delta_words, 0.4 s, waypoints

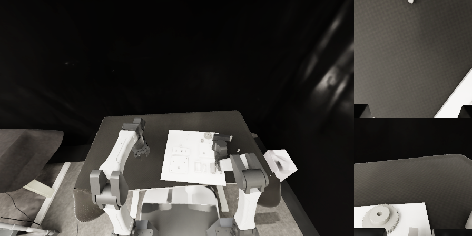R 260 830 566, 17 25 95, 98 0 -18, 10. L -201 726 396, -8 98 16, 89 0 45, 32. Camera 865, -1 72 70, 100 2 0

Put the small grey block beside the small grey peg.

R left 21 up 50 near 14 ccw 2 close 10 L right 74 up 6 near 2 tipnear 3 ccw 8 tipright 1 close 1
